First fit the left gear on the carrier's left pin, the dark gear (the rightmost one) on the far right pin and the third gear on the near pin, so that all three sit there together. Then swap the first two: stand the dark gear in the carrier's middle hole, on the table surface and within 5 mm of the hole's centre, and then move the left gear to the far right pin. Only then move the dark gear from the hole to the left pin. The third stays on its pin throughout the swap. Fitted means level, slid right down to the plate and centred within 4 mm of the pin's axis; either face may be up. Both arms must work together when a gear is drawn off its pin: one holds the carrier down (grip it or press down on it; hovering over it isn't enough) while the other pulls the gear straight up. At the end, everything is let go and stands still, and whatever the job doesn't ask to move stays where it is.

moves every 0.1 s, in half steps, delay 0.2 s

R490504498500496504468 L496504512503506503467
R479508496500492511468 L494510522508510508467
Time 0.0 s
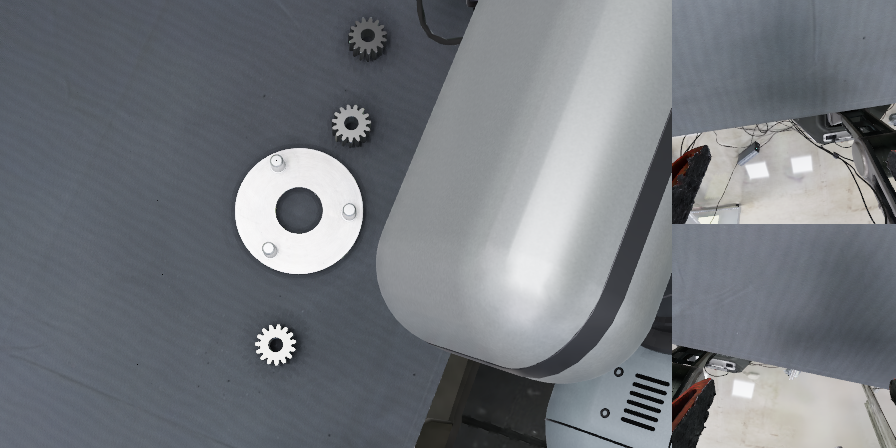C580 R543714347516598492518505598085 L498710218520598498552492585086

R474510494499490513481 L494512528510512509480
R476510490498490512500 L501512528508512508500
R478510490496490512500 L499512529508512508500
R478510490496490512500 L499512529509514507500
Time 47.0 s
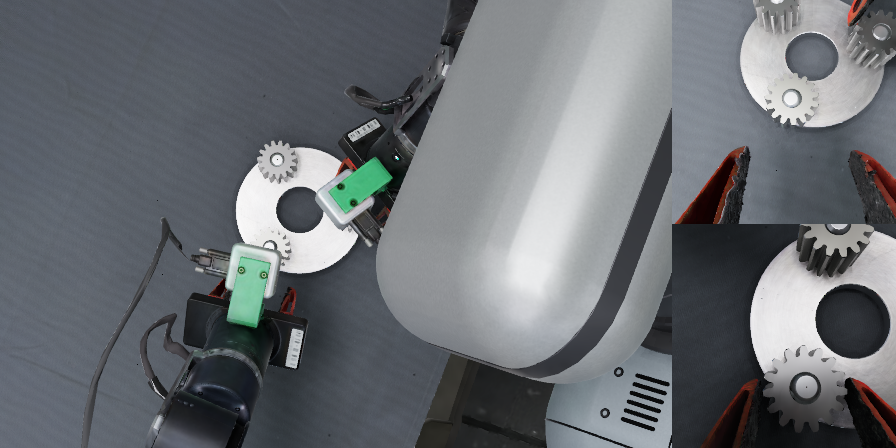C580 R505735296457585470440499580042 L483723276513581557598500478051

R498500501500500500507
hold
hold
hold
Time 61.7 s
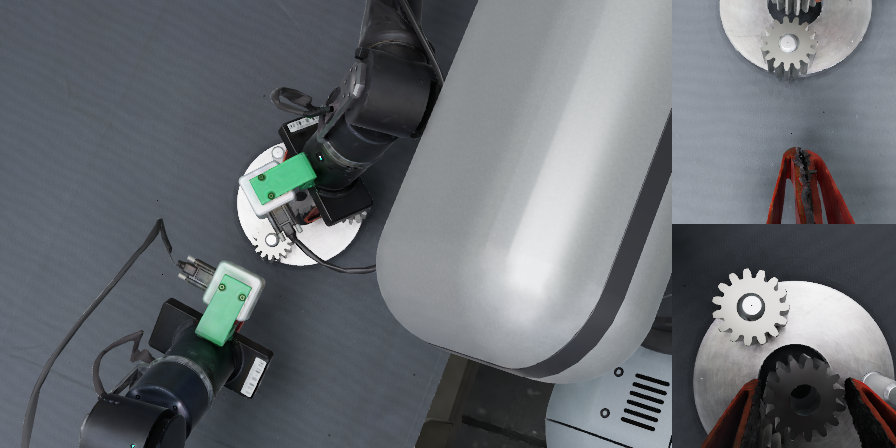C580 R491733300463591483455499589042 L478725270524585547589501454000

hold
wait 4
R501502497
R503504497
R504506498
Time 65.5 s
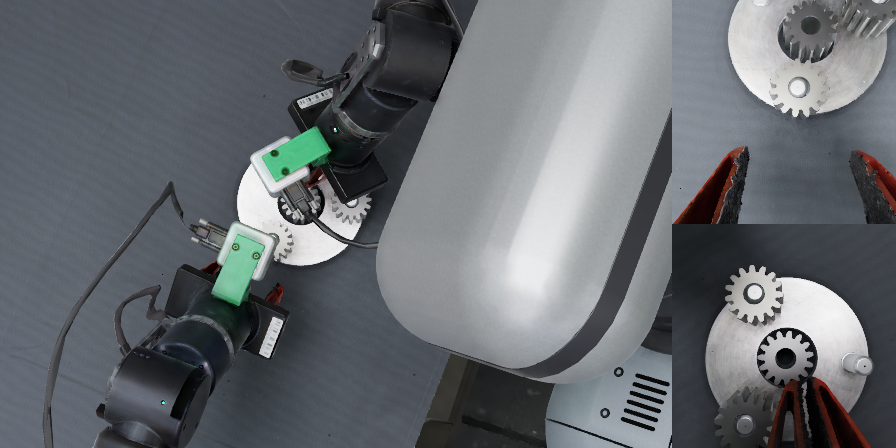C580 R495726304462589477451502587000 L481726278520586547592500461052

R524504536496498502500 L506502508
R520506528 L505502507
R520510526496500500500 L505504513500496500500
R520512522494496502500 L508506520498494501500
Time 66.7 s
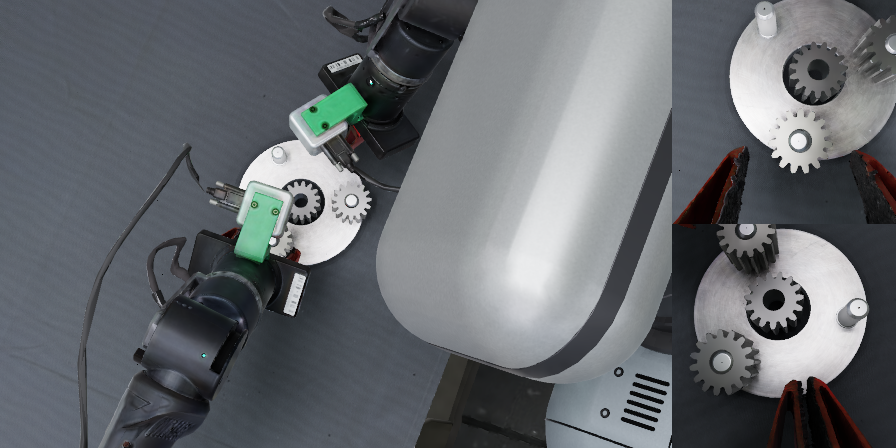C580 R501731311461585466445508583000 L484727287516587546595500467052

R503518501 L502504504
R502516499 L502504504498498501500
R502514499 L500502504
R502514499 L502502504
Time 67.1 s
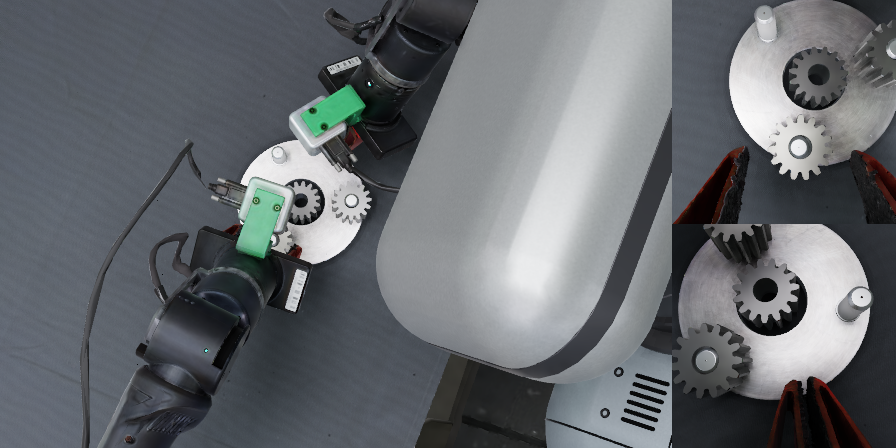C580 R501734312461586467445507583000 L485727288515588546595500468052

R501512497 L499502503
R500510496498498501500 L499502503
R500508496
R501510497 L499502503
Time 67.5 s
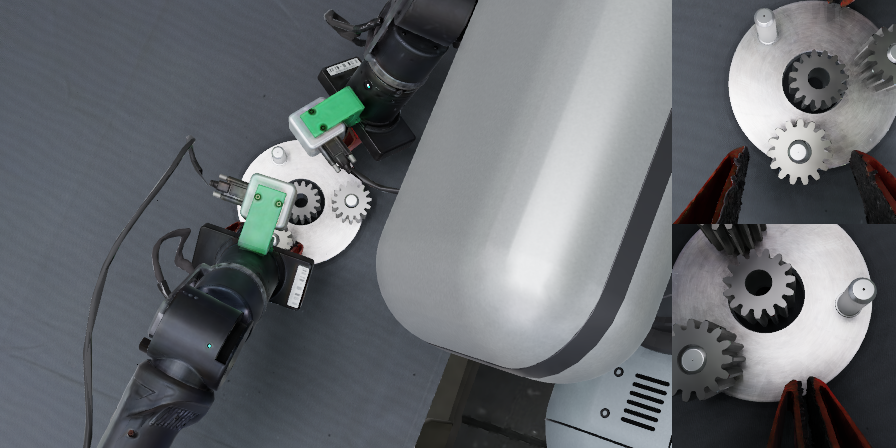C580 R501736312461585466445508583000 L485727288515588546595500468052

R502510499 L498502501500498500500
R501508497 L498502501
R501506497 L498502501
R501506497 L501504502
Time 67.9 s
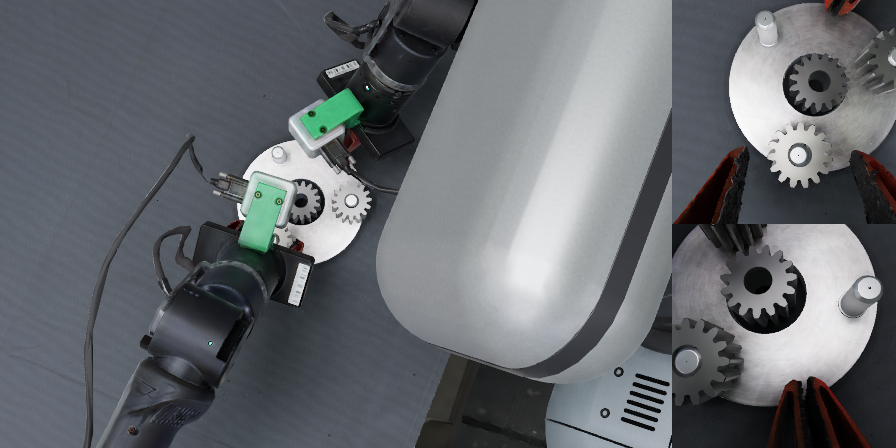C580 R501737312461585466445508583000 L485727289515588546595500469052

R501508497
R503510497 L501502502498498501500
R504510498
R504512498 L501500502
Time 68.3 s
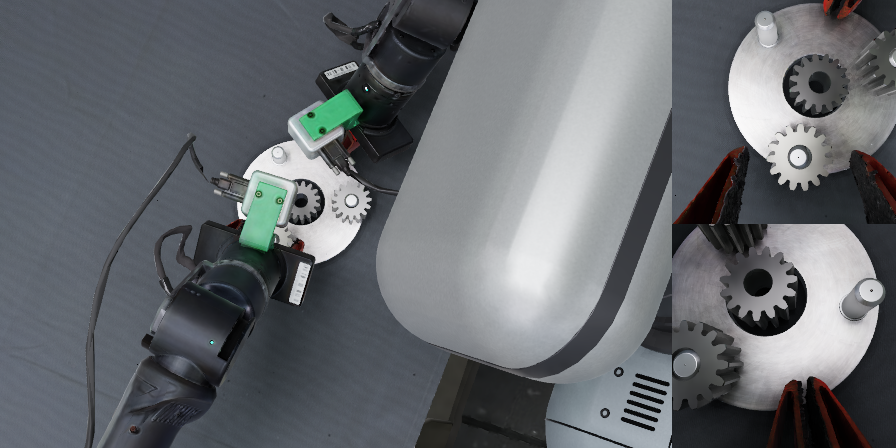C580 R500737311460585465444508583000 L485727289515588545595500469052

R504514498 L501500502
R504516500
R507518501 L501500502
R508518503
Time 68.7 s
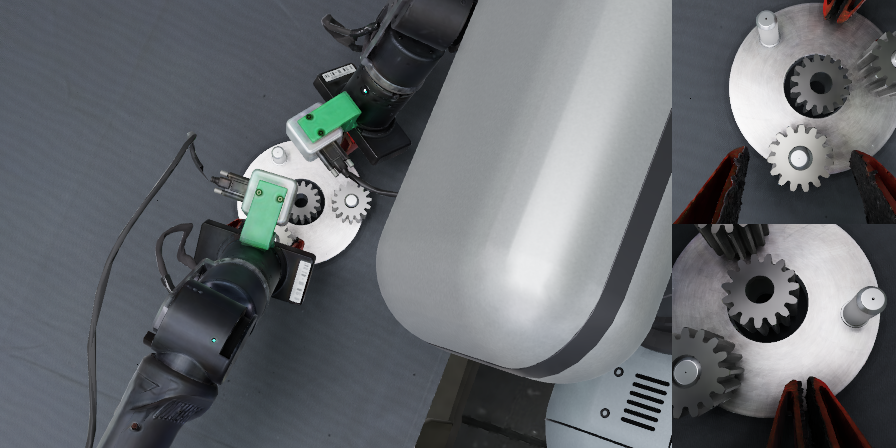C580 R499737311459584465444507582000 L485727289514588545595500469052

R510518502
R510518502
R510518504
R510518504
R510518504
R510518504
R510518504
R510516504
R510518504 L503510501
R510518504 L504520500
R510518504 L506526500
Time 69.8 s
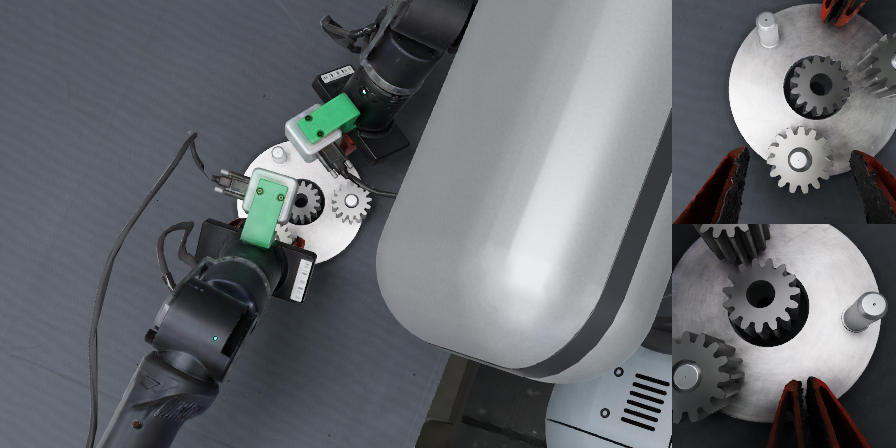C580 R499737310459584464444507582000 L485729290514588545595500470052

R510518504 L503526501
R510518504 L499524503
R510518504 L499524503
R510518504 L501512502502500499477
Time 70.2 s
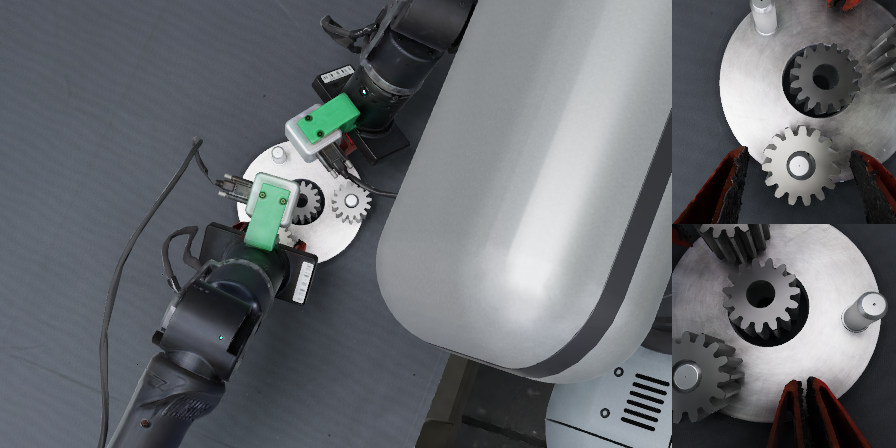C580 R499737310459584464444507582000 L485734289514588545595500470052

R510518504 L503504501500500500477
R510518504 L500498500500500500487
R510518504 L501498502502500499489
R510518504 L501498502502500499488
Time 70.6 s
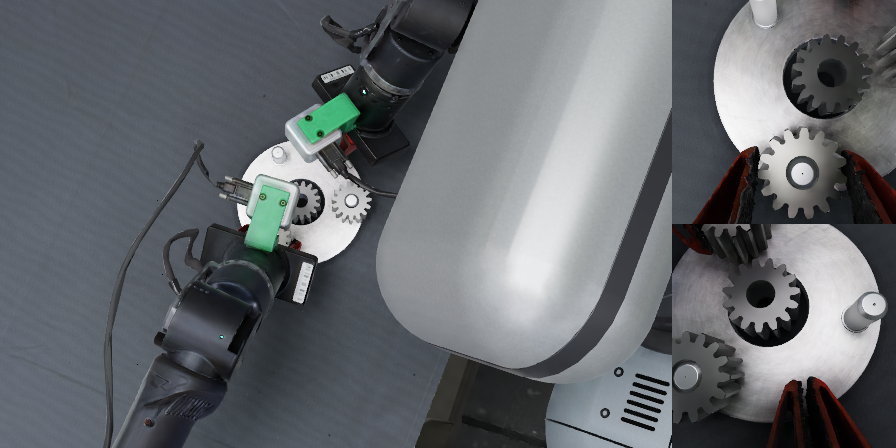C580 R499737310459584464444507582000 L486735290514588545595500470042

R510518504 L500500500500500500488
R510518504 L498492501
R510518504 L496486502
R510518504 L496478502
R510518504 L496468502
R510518504 L497464503
R510518504 L498464501
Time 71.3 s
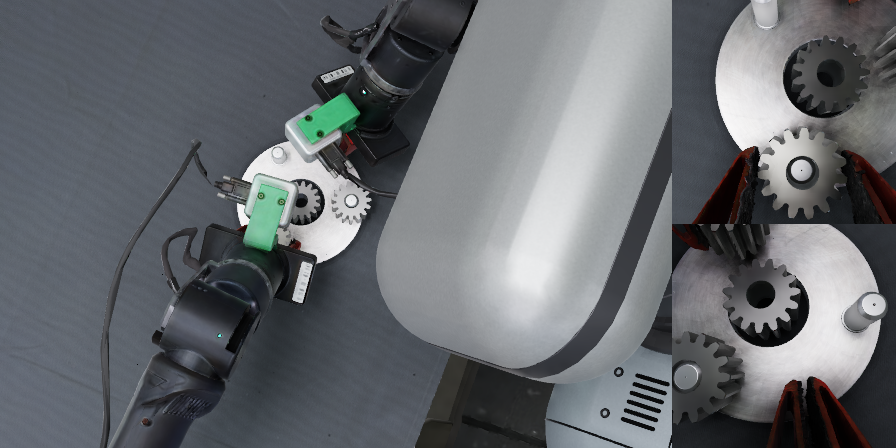C580 R499737310459584464444507582000 L485732290514589544596499471042

R510518504 L498470501
R510518504 L499474503
R510518504 L500478500
R512502508 L502476504
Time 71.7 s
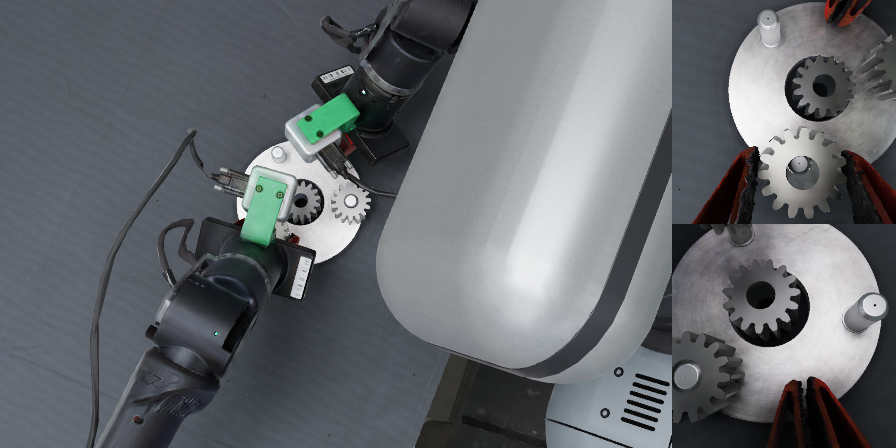C580 R499737310459584464444507582000 L485727290514589544596500471042

R513486510 L500474506
R514476514 L500480511
R509470516 L502484514
R503468518 L505488517
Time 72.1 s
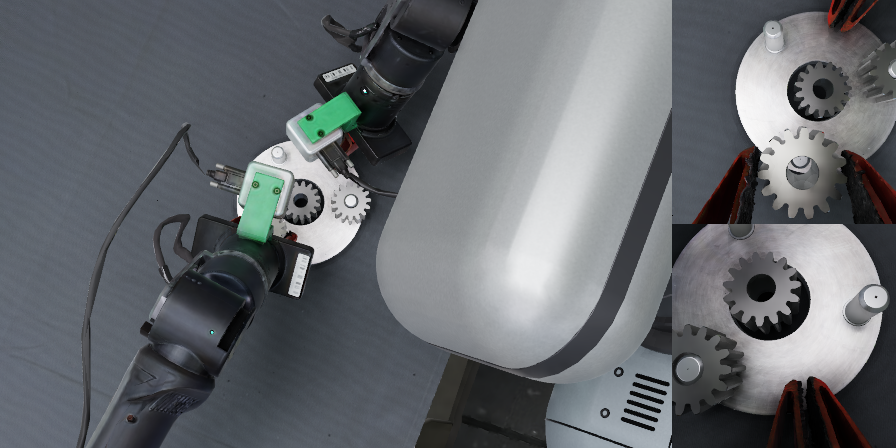C580 R501736311461585465444508583000 L484724290513589544596500471042

R504472520 L501490519
R505476522 L501492523
R506480526 L502494530
R506480526 L504494535
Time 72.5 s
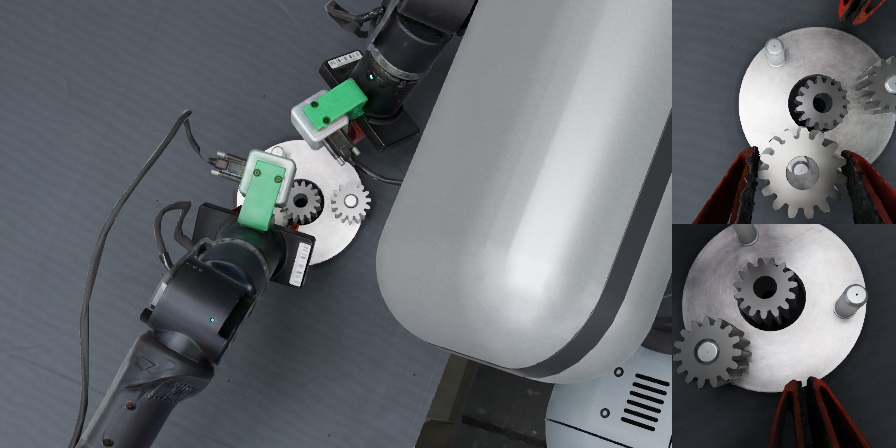C580 R502731314461585465444508583000 L485723294514589544596500471042

R508480525 L504494535
R507480523 L504492535
R508482525 L502492536
R507484521 L502494532
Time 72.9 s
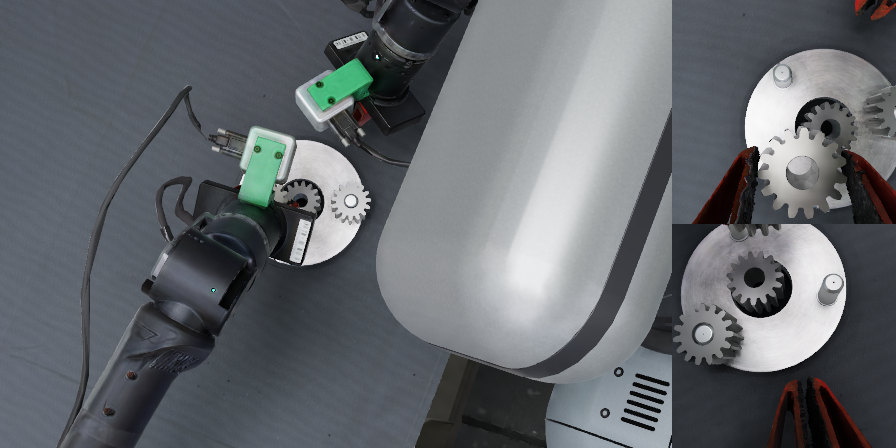C580 R503728318461585466445508583000 L485723300514589544596500471042

R507482523499502503540 L503494527
R510480524499500503540 L504494524
R513480531500500500540 L503494527
R511480532502502499529 L503494527
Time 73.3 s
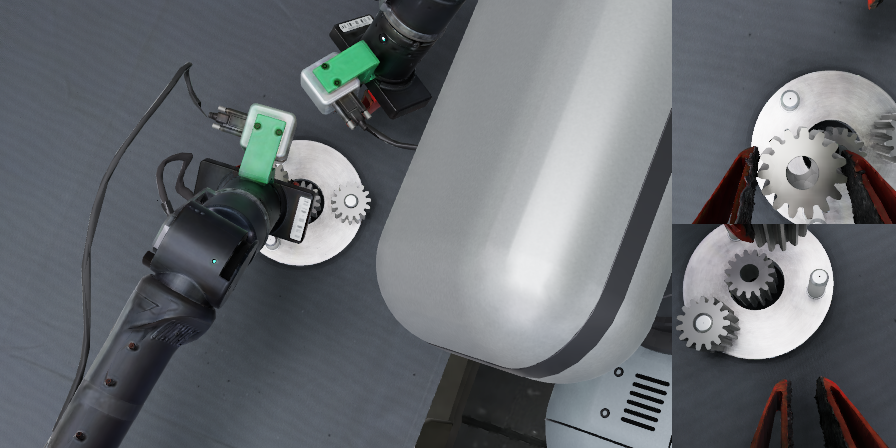C580 R505725321461585465444509583037 L485723304514589544596500471042

R509480531503502501516 L504494526
R509482527501500502506 L504494524
R508482525 L503494523
R506488519 L502494516
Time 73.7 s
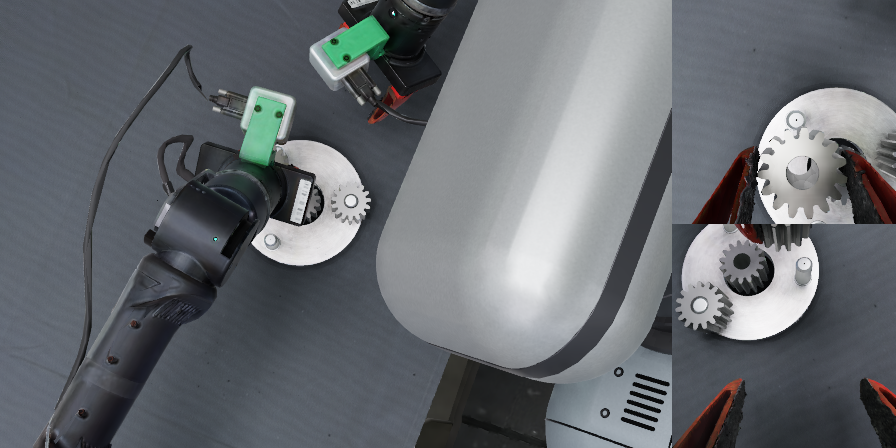C580 R506722325461585465444508583059 L485724308514589544596500471042

R504488516 L503494512
R508488514 L503496507
R507486517 L503498507
R507488517 L503500507
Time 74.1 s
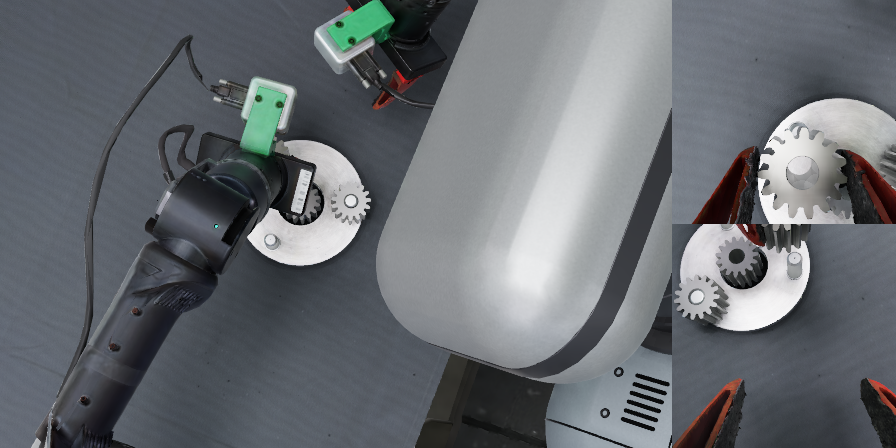C580 R507720328460585465444508583059 L485724309514589544596500471042

R506488515 L503500507
R505490513 L505500507
R505490513 L505498507
R505490511 L505498507
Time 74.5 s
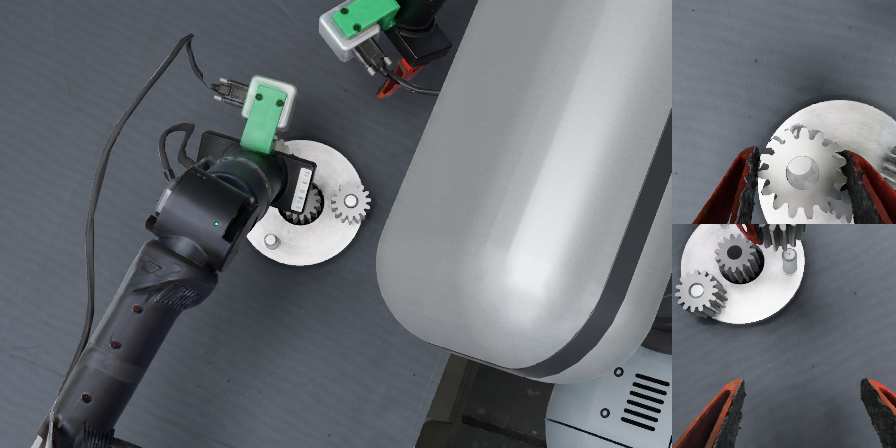C580 R508718330460585465445508583059 L485724310514589544596500471042

R504490509 L503498507
R504492509 L503500507
R505492507 L505500507
R505492507 L505498507
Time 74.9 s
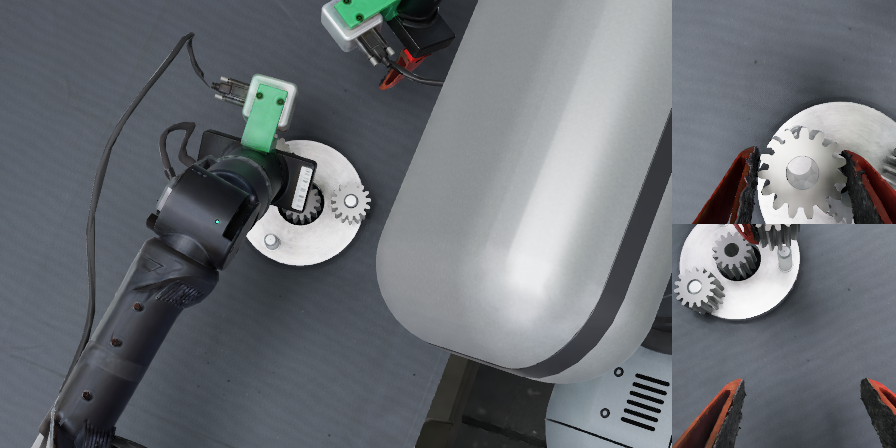C580 R509717331460585465445508583059 L486725310514589544596499471042

R505492507 L502498506
R503494507 L502498506
R502494506 L502498506
R504494505 L505498507
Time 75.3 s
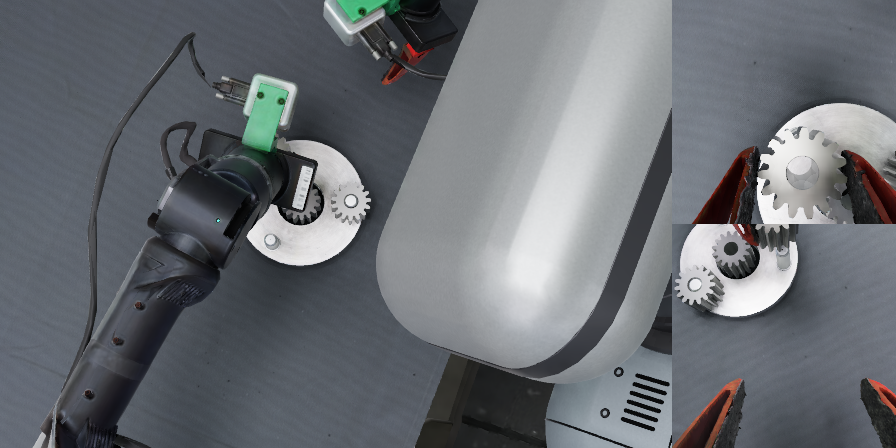C580 R509716332460585465445508583059 L486725310514589544596499471042

R504494505 L502498506
R504494505
R502494506
R504494505 L501500502
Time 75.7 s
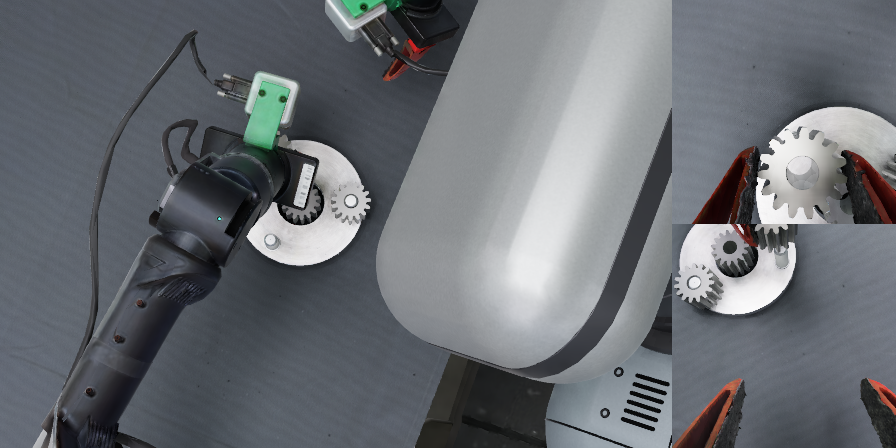C580 R509716333460585465445508583059 L486725311514588544596500471042

R504494505
R504494505 L501502502
R502494506
R502494504
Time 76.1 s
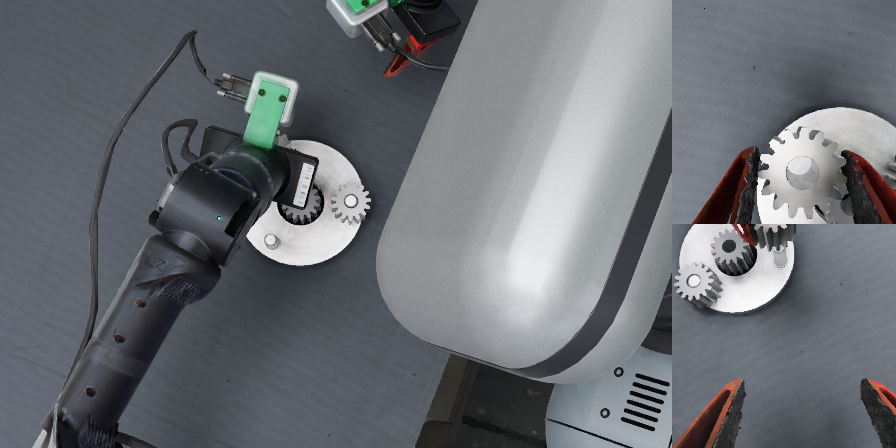C580 R510715334460585465445508583059 L486725311514588545596500470042

R502496504
R503496501
hold
hold
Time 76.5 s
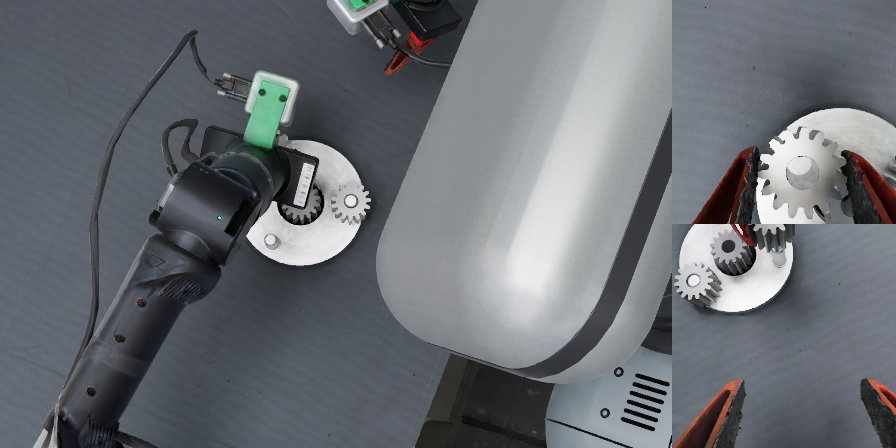C580 R510715334460585465445508583059 L486725311514588545596500470042

hold
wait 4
L503504501
L503508503
L505508502
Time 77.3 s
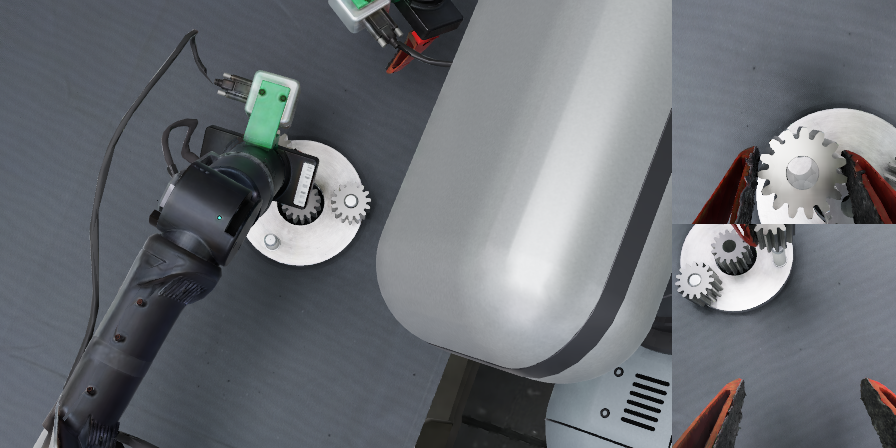C580 R510715334460585465445508583059 L486725311514588545596500470042

L503508501
L500506500
L501506502
L501506502
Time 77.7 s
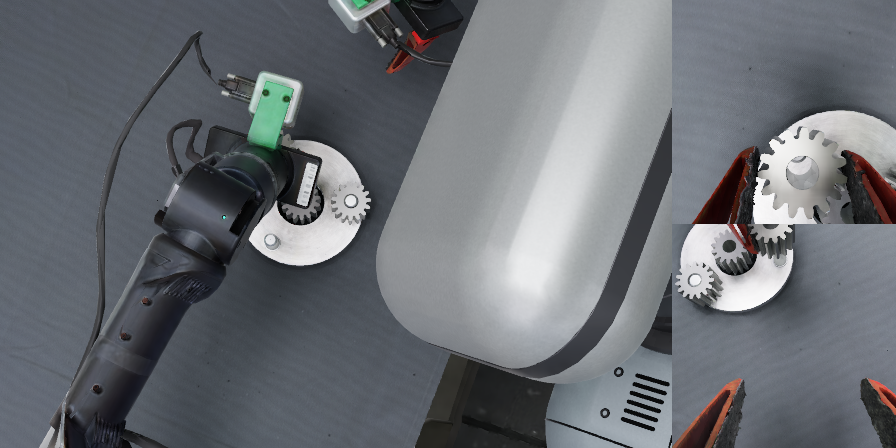C580 R510715334460585465445508583059 L487727312514588545595500470042

L501506502
L501504502
L500504500
L500506500
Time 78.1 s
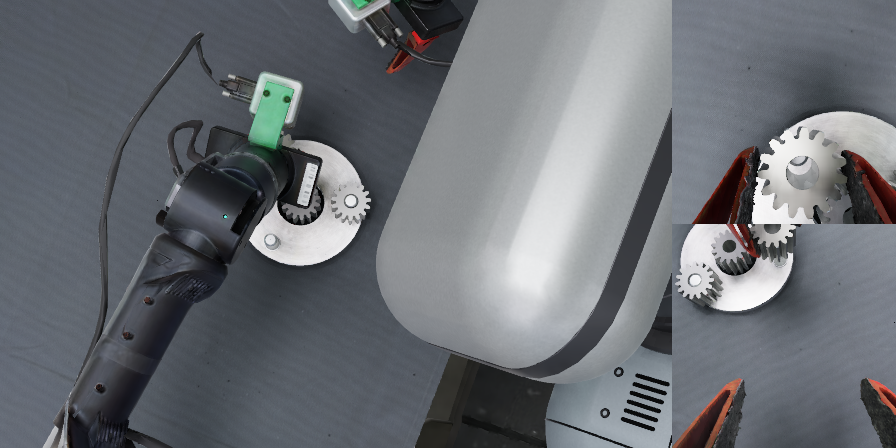C580 R510715334460585465445508583059 L487728312514588545596500470042

L500506500
L500506500
L499504498
L499506498
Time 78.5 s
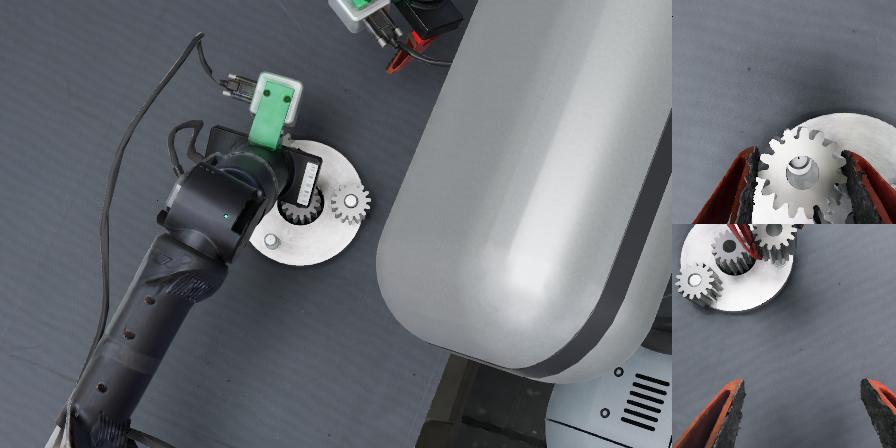C580 R510715334460585465445508583059 L487729312514588545595500470042

L498506496
L497508497
L497508497
L497508497
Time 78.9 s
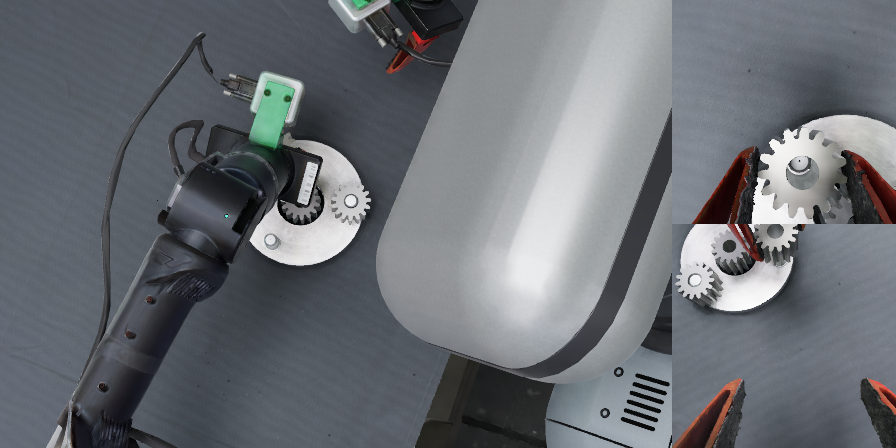C580 R510715334460585465445508583059 L487730313514588545595500470042

L498504496
L498502496
L498502496
L498502496
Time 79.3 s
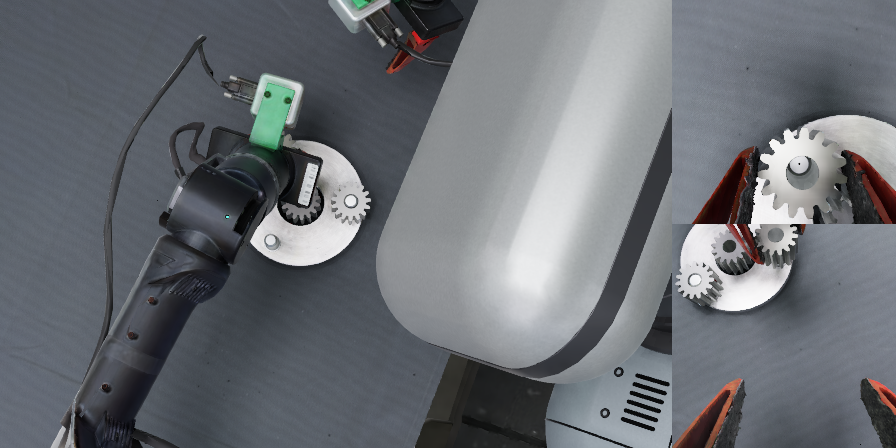C580 R510715334460585465445508583059 L487730313514588545595500470042

L498502496
hold
L499510498
L498516501
L497520503
L497522503
L499516503
L502508504
